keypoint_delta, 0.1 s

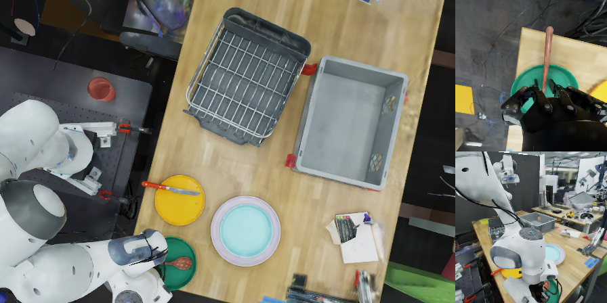R -240 1186 -320, 0 100 0, 4 0 100, 35. Camera 1207, 0 100 6, 100 0 0

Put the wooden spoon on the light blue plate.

R499499502500500503499500494
